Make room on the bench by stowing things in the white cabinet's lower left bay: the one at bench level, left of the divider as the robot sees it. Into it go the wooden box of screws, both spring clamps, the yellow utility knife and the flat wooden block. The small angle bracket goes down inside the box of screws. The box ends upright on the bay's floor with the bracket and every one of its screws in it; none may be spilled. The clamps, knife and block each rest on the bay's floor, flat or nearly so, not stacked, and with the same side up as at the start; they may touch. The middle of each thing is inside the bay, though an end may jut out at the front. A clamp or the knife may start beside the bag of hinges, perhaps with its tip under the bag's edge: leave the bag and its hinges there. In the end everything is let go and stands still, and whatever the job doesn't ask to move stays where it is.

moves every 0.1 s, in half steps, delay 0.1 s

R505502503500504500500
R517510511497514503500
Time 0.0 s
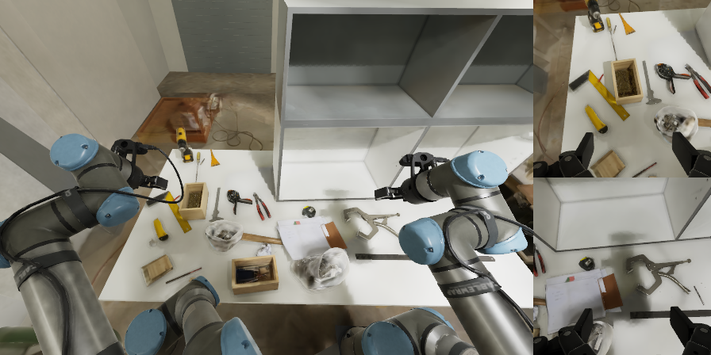C546 R605641365500588547600502496088 L409639376501587549600502494088

R536522523493528508500
R557538537490544512500
R577550544491558516500
R601564547487570517500
R624578542486580520500
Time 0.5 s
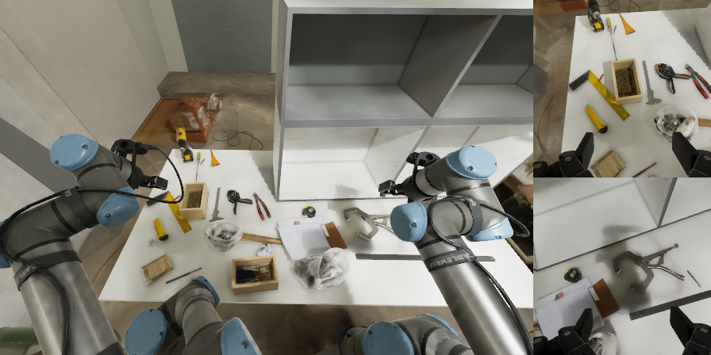C546 R617649372506591541594508467088 L409639376501587549600502494088

R647594535486588521500
R665606523489596523500
R681620505489602525500
R691632482487606525500
R696640459489608525500
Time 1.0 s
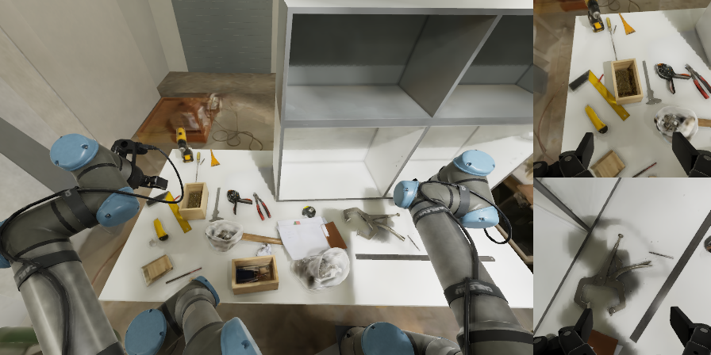C546 R652672377513596523545515412088 L409639376501587549600502494088

R691644435491606523500
R684648414490604521500
R668644397492598520500
R648638390492592518500
R624626386493584516500
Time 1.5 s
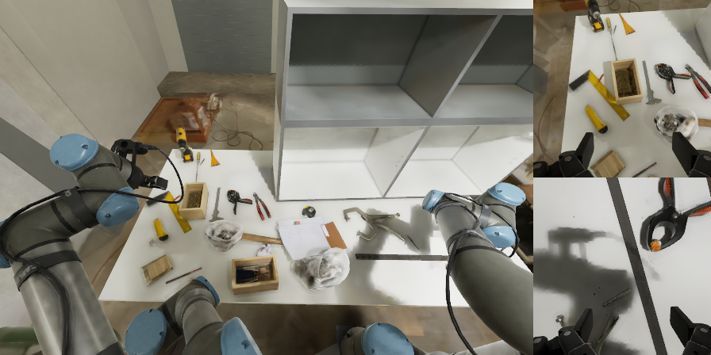C546 R693705359508599506465509407088 L409639376501587549600502494088

R601612392495572513500
R579594403496560511500
R555572424498544509500
R531544454497528507500
R514518480498512502500
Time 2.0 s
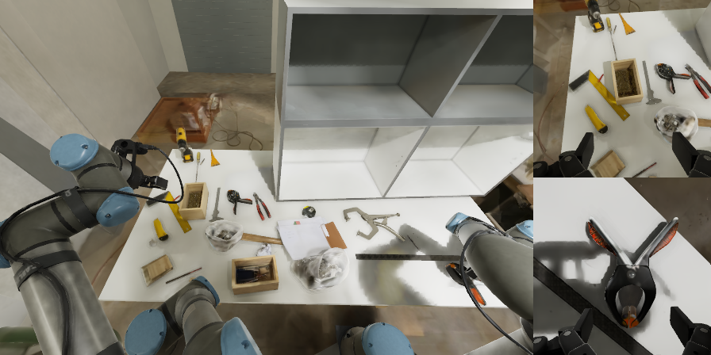C546 R712727338500600500425500434088 L409639376501587549600502494088

R503504497
hold
hold
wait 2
R498512502
R495522505
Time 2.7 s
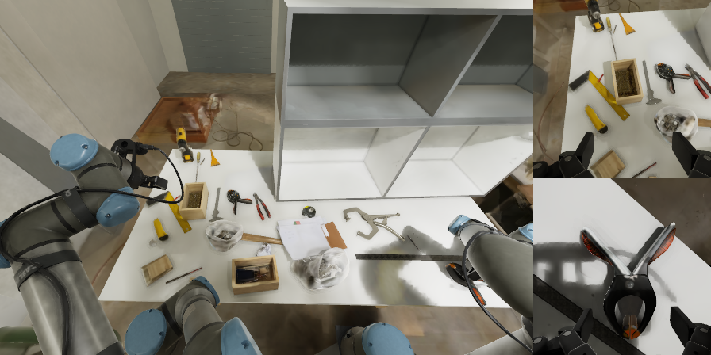C546 R713728336500600500422499437088 L409639376501587549600502494088

R497532505
R498532502
R500534500
R500534500
R500534500
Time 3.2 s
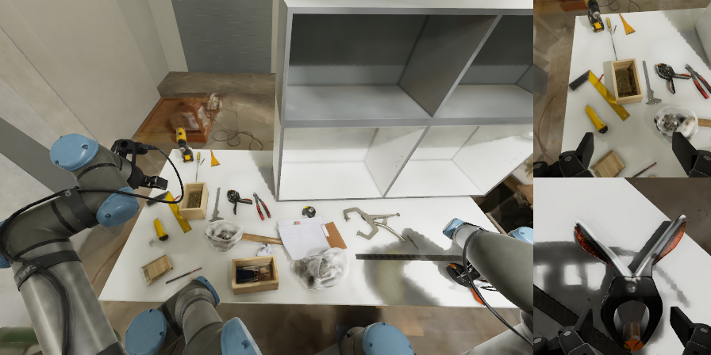C546 R713735337500600500422499437088 L409639376501587549600502494088

R500534500
R500522500
R500514500
R500506500
R500506500500502500460
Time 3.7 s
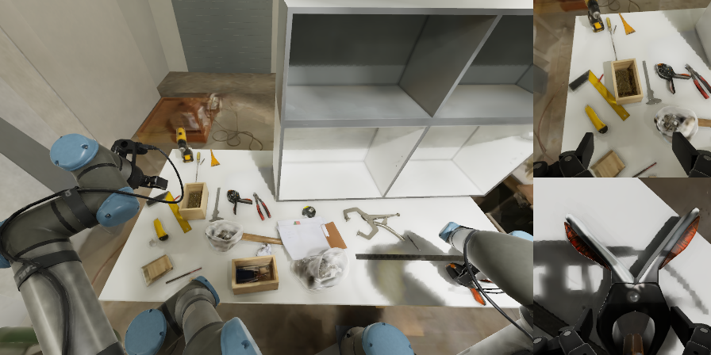C546 R713740337500600500422499437088 L409639376501587549600502494088

R500502500500502500460
R500500500500500500460
R500500500500500500460
R500500500500500500460
R500500500500500500460
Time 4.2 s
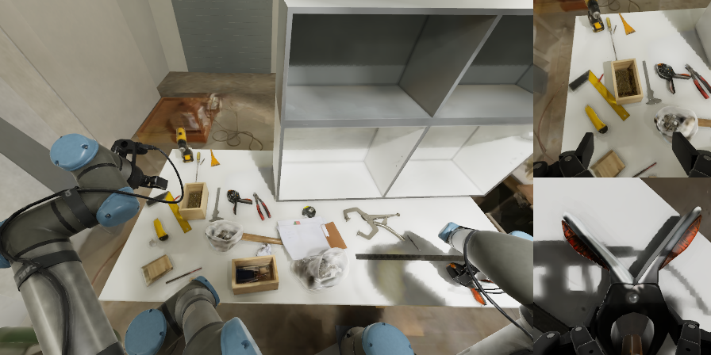C546 R713741337500600500422499437075 L409639376501587549600502494088

hold
hold
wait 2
R500488500
R500476500
R500464500
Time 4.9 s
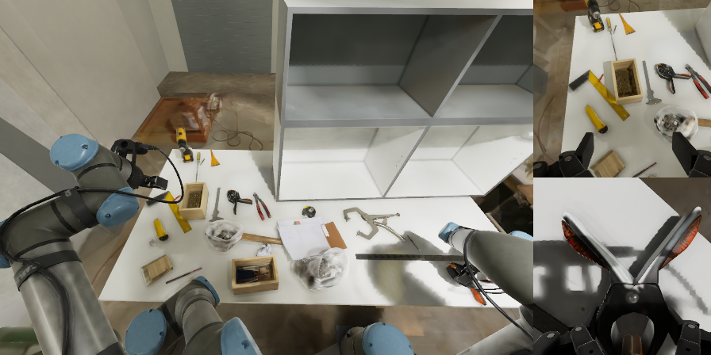C546 R713740337499600499422499437075 L409639376501587549600502494088

R502462502
R502462502
R502464502
R502462502
R502462502
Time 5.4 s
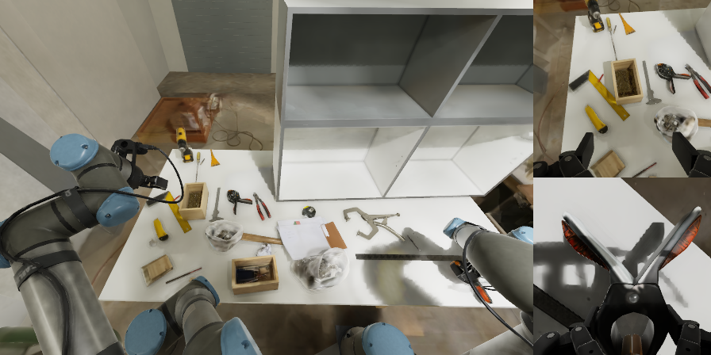C546 R713733337499600499422499437075 L409639376501587549600502494088

R502474502
R500488502
hold
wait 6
R496498517502498500490
R479492570502492500490
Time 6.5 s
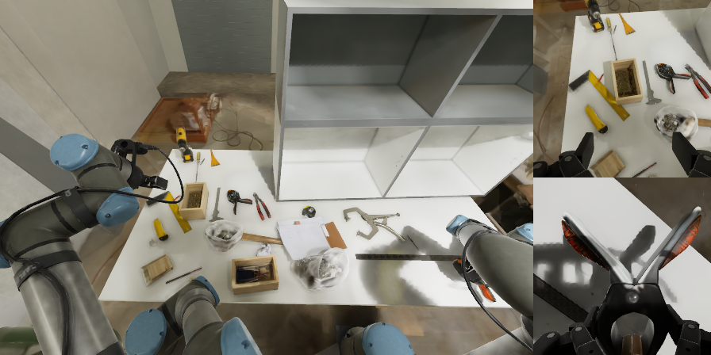C546 R713729337500600500422499437075 L409639376501587549600502494088

R450486642502482502490
R411482710500472502490
R367480753503464503490
R321478775503460503490
R370486680501474504490
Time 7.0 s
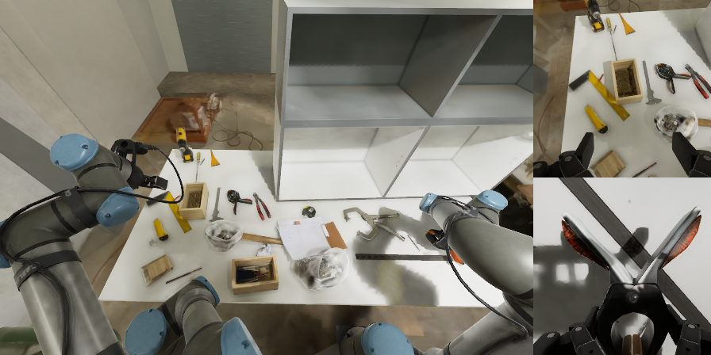C546 R695725376499600501435500424075 L409639376501587549600502494088

R347486669500474502490
R312484671500470502490
R331484652500472502490
R334488621500476502490
R330488603500478502490
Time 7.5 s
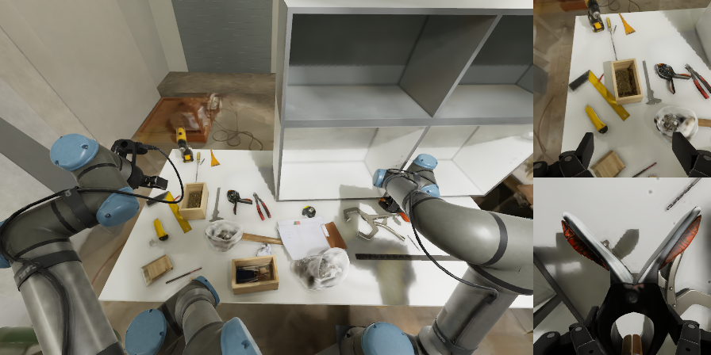C546 R658721415497600502453500412075 L409639376501587549600502494088

R293486620501474504490
R365492567498482502490
R441500527498492502490
R485502507
hold
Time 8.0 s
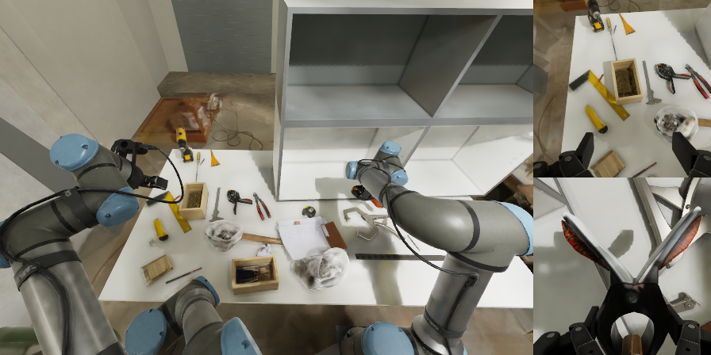C546 R628718432495600502466500406075 L409639376501587549600502494088

hold
hold
hold
hold
R502506518500494498490
R504516563499478496490
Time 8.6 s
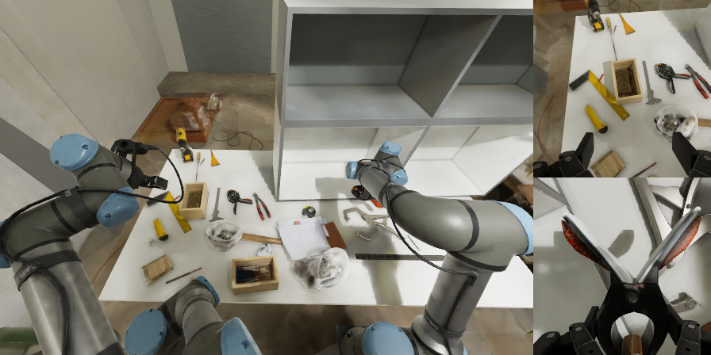C546 R628719432495600501466499406075 L409639376501587549600502494088

R505534616501458494490
R503552645498446492490
R503558635498446492490
R502548594499460494490
R501526543500480498490
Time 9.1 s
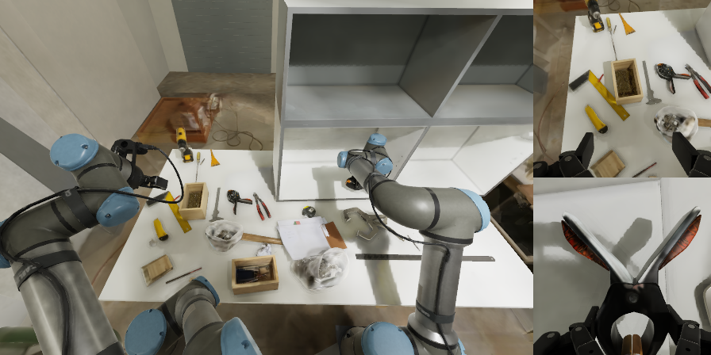C546 R629727457499600500497500400075 L409639376501587549600502494088

R500508510
hold
hold
hold
R498512500
R498524500
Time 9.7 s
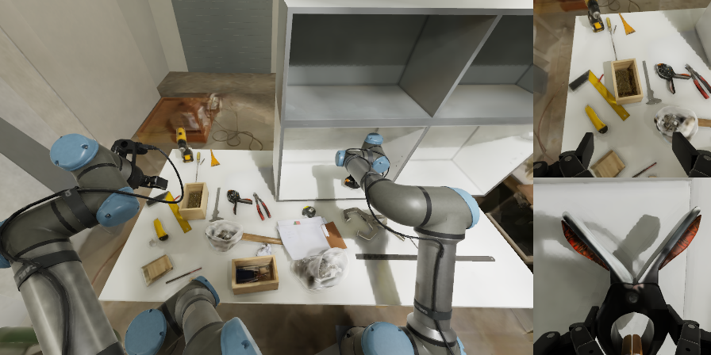C546 R629729460500600500503500400075 L409639376501587549600502494088

R500530500
R500530498
R500522498
R500516498
R500510500
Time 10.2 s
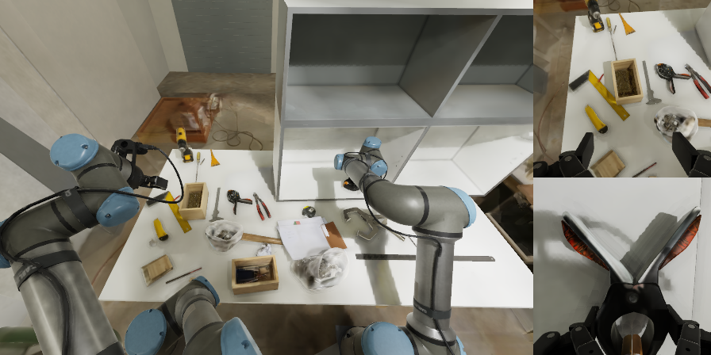C546 R629735460500600500503500400075 L409639376501587549600502494088

R500508500500500500514
R500504500500500500514
R500502500500500500514
R500500498500500500509
R500500498
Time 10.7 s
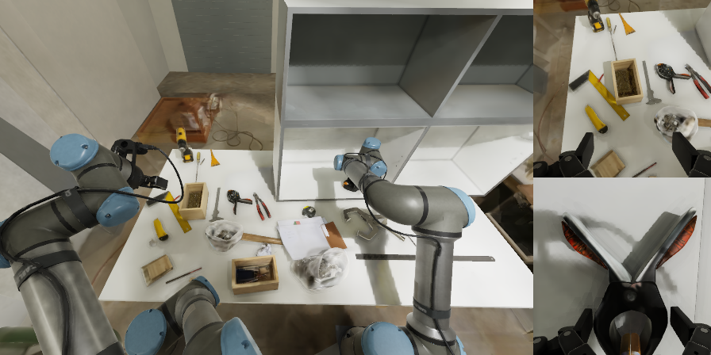C546 R629736461500600500503500400088 L409639376501587549600502494088

hold
hold
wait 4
R500488500
R500476500
R500468500
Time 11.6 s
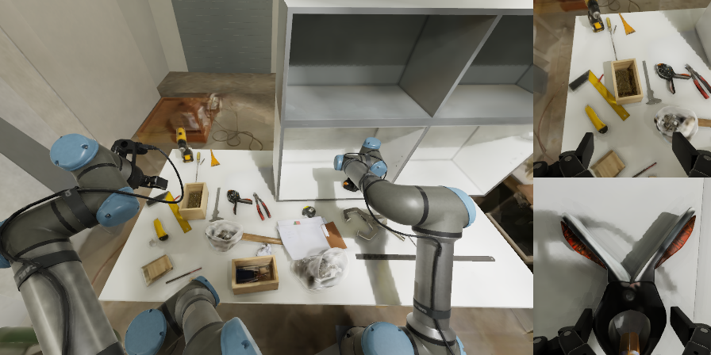C546 R629734460500600500503500400088 L409639376501587549600502494088

R500466502
R500472502
R500474500500500500494
R500478500500500500494
R500484500500500500495
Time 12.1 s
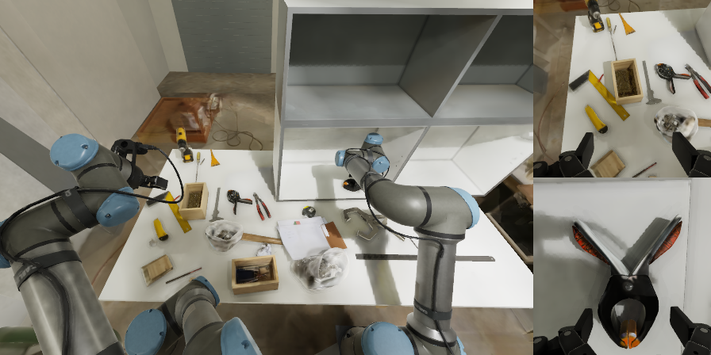C546 R629729460500600500503500400085 L409639376501587549600502494088

R500492502
hold
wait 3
R479498497500496498500
R422490489500480498500
R340480470501460496500
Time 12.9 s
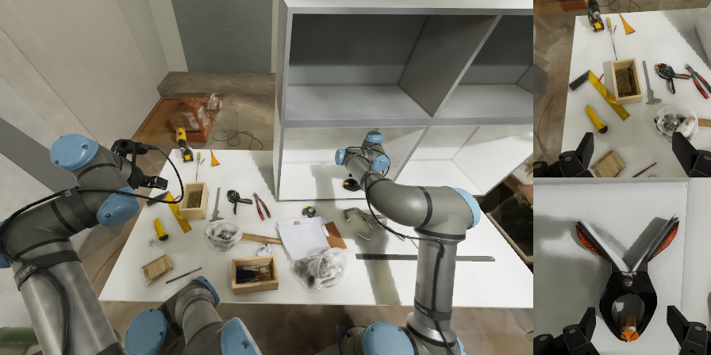C546 R627727460500600500505500400082 L409639376501587549600502494088

R267472445503440495500
R222470408505426493500
R313480431503448495500
R311480405503444495500
R303484376503436495500
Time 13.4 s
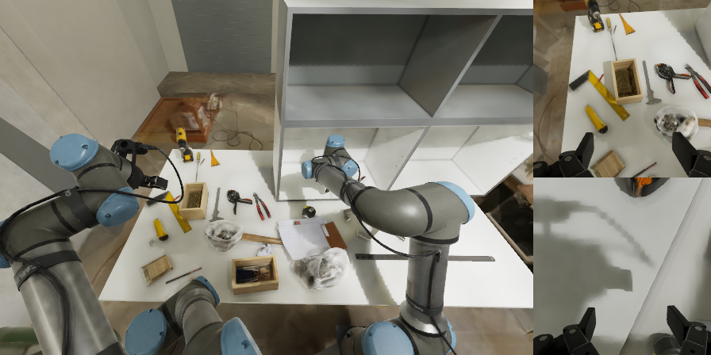C546 R580721446503600502546501411082 L409639376501587549600502494088

R321486384503442495500
R350490377503444497500
R363496364503444495500
R337498321503428495500
R391500358505444495500
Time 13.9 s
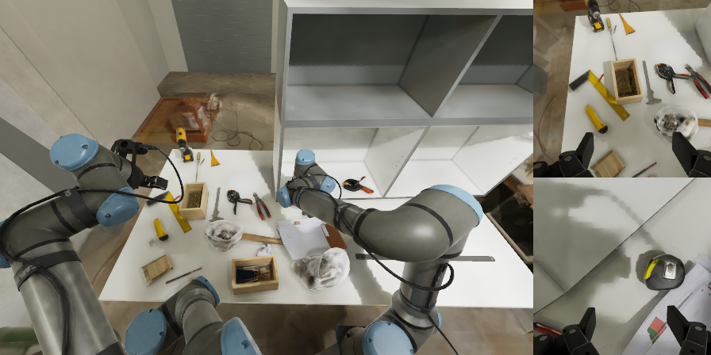C546 R541719416505600507582500442082 L409639376501587549600502494088

R437502408503464497500
R474502459502484500500
R494502491
hold
hold
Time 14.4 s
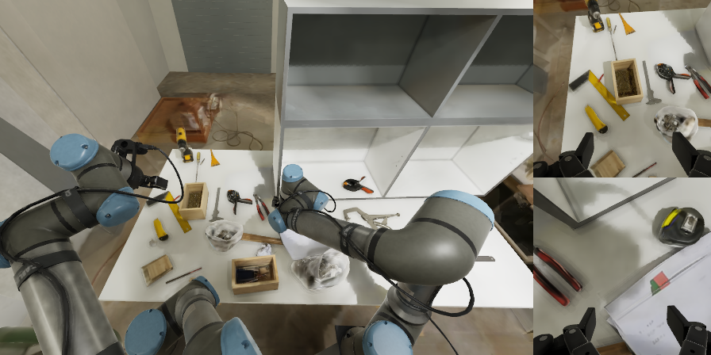C546 R530719401504599509592500461082 L409639376501587549600502494088

hold
R476502513502494498500
R404504548509480496500
R308510585521462493500
R231522598529450494500
R202534580532448495500
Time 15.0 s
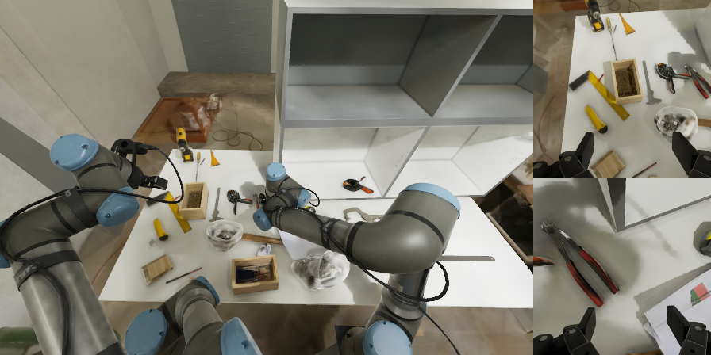C546 R508720411504598518597500475082 L409639376501587549600502494088

R228536550528454496500
R310532521518468496500
R411518505508486498500
R478508501
hold
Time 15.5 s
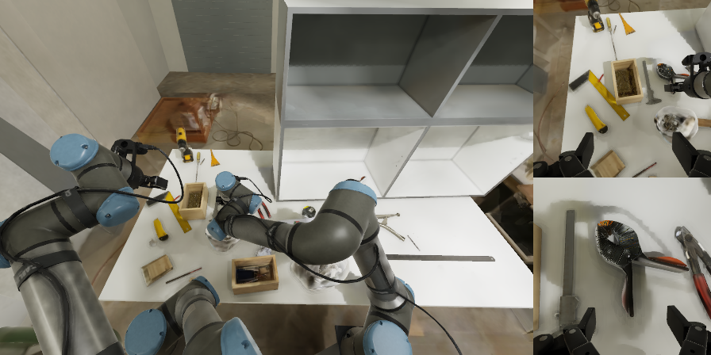C546 R464725419500594534600500501082 L409639376501587549600502494088

hold
hold
R501510504500500500466
R502522508500500500466
R502526510500500500467
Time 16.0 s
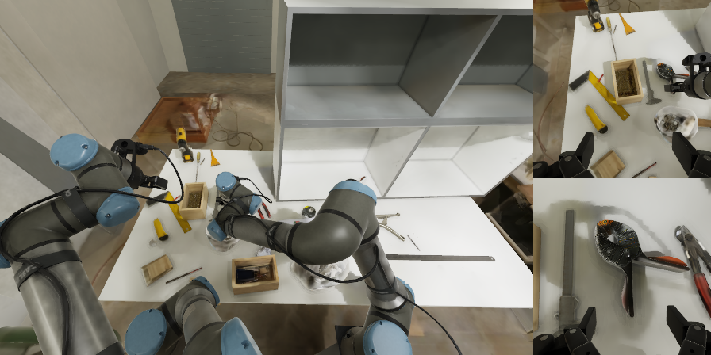C546 R464726420500594534600500500073 L409639376501587549600502494088

R502528510500500498484
R500530510
R501534512
R501534512
R501532512
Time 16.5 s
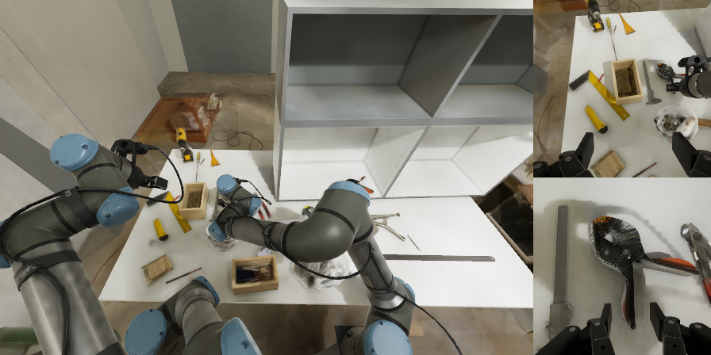C546 R464732422500594534600500500048 L409639376501587549600502494088

R501534512
R500524508
R501516506
R498508502
R500506502500500500460
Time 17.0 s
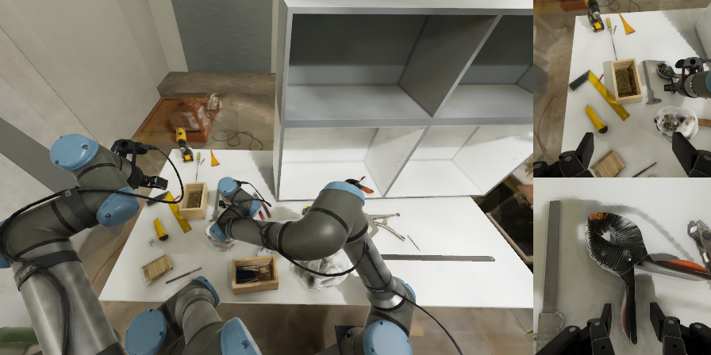C546 R464738424500594534600500500048 L409639376501587549600502494088

R500504500500500500460
R500502500500500500460
R500502500500500500470
R500502500500500500481
R500502500500500500481
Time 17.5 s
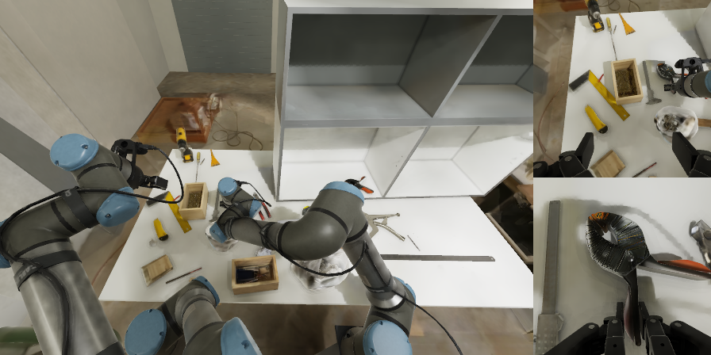C546 R464738424500594534600500500020 L409639376501587549600502494088

R500502500500500500481
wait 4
R502490500
R502478500
R502466500
R498458502
R497466503
R497466503
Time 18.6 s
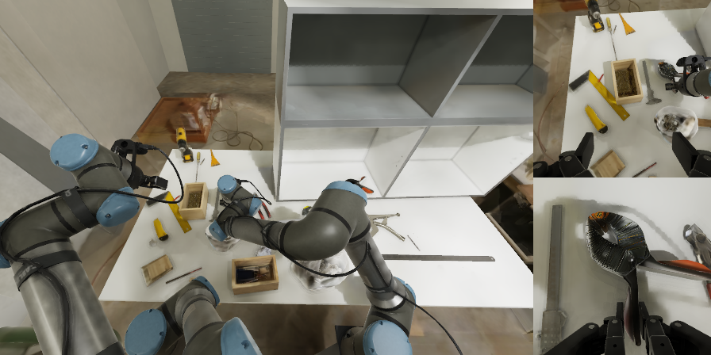C546 R465734424501594533600499500020 L409639376501587549600502494088

R497464503
R497456503
R498458502
R498466502
R498478502
